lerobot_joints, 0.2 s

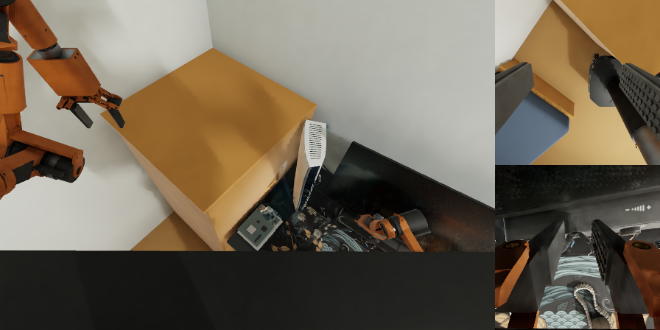R joints 98 -69 -105 -80 3 67 61, 367 -455 109, 33 -26 -91, -71 -70 -5, 25. L joints -141 -81 114 -109 -50 147 -54, 459 362 600, -1 -1 -100, 0 -100 1, 73. Torso joints 210. Base. Camera 56 -1 1039, 54 1 -84, 1 -100 -1
{"right_j1.pos": 98.5, "right_j2.pos": -68.6, "right_j3.pos": -104.7, "right_j4.pos": -79.7, "right_j5.pos": 3.1, "right_j6.pos": 67.4, "right_j7.pos": 60.6, "right_grip.pos": 34, "left_j1.pos": -141.1, "left_j2.pos": -81.0, "left_j3.pos": 114.5, "left_j4.pos": -109.5, "left_j5.pos": -50.0, "left_j6.pos": 146.7, "left_j7.pos": -53.8, "left_grip.pos": 100, "t1.pos": 209.9, "forward.pos": 0.0, "left.pos": 0.0, "turn_left.pos": 0.0}

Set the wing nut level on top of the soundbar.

{"right_j1.pos": 96.0, "right_j2.pos": -57.8, "right_j3.pos": -110.6, "right_j4.pos": -81.1, "right_j5.pos": 11.4, "right_j6.pos": 61.7, "right_j7.pos": 62.5, "right_grip.pos": 26, "left_j1.pos": -141.1, "left_j2.pos": -81.0, "left_j3.pos": 114.5, "left_j4.pos": -109.5, "left_j5.pos": -50.0, "left_j6.pos": 146.7, "left_j7.pos": -53.8, "left_grip.pos": 100, "t1.pos": 209.9, "forward.pos": 0.0, "left.pos": 0.0, "turn_left.pos": 0.0}
